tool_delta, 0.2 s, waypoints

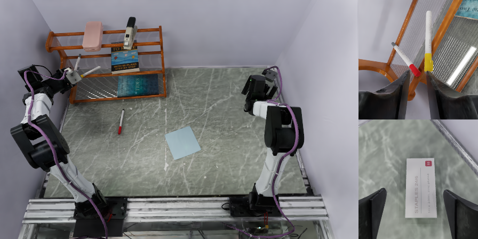R 400 875 670, 49 42 76, 84 0 -54, 83. L -464 744 651, 44 33 84, 47 71 -53, 28. Camera 952, 1 86 50, 100 -1 0

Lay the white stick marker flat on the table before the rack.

R500500500500500500501 L497514506495502497501
